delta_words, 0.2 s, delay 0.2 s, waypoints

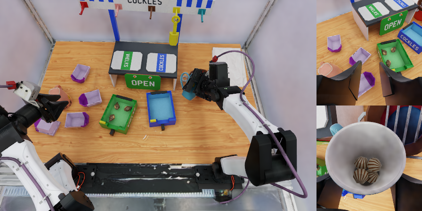R 165 731 454, -28 70 66, 88 46 -12, 75. L -333 595 326, 51 21 84, 86 1 -52, 35. Camera 855, 1 89 46, 100 -2 0

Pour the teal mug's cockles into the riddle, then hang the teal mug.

R left 11 up 10 away 3 tipaway 1 ccw 3 tipleft 3 close 11 L right 0 tipaway 0 open 1
